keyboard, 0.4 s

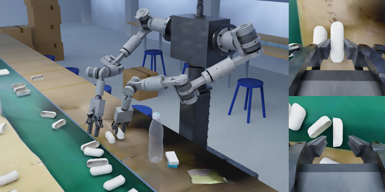R -293 866 1743, -16 94 -31, -66 13 74, 56. L -146 880 1807, -19 88 43, 92 1 39, 30. Camera 926, 0 34 94, 100 0 0

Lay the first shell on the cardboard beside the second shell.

R> a3 f16 s1 i1 L> d1 f5 s2 e1 x5
